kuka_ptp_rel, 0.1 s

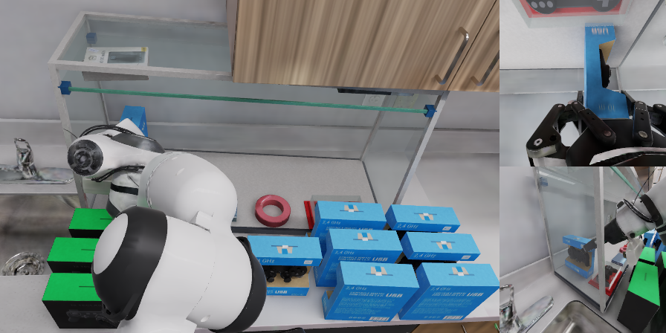R joints -81 38 81 -125 -110 155 83, 678 -15 172, 76 -6 -65, 8 100 1, 62. Camera -122 -204 923, 69 -14 -71, -10 -99 10

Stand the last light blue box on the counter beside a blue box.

PTP_REL {A1 -0.29, A2 -0.21, A3 0.32, A4 -0.12, A5 -0.14, A6 -0.08, A7 0.19}
GRIP(21.1)
